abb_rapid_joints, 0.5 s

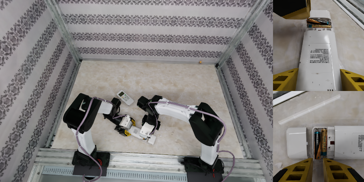R joints 52 114 78 -61 -21 -107, 160 -7 44, -34 13 -93, 38 92 -2, 14. L joints -20 107 41 -29 58 97, 173 95 12, -33 -78 -54, -92 39 1, 53. Camera -88 45 872, 53 3 -85, 5 -100 -1
T_ROB_R: MoveAbsJ [52.1,113.9,78.0,-61.3,-20.7,-106.5], vmax, fine, tool0;
T_ROB_R: g_MoveTo 13.6;
T_ROB_L: MoveAbsJ [-19.9,107.1,40.7,-29.3,58.0,96.9], vmax, fine, tool0;
T_ROB_L: g_MoveTo 53.0;

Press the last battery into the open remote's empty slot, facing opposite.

T_ROB_R: MoveAbsJ [52.5,114.6,77.0,-59.4,-20.5,-106.0], vmax, fine, tool0;
T_ROB_R: g_MoveTo 5.7;
T_ROB_L: MoveAbsJ [-19.5,106.8,40.1,-28.3,57.0,95.7], vmax, fine, tool0;
T_ROB_L: g_MoveTo 38.3;
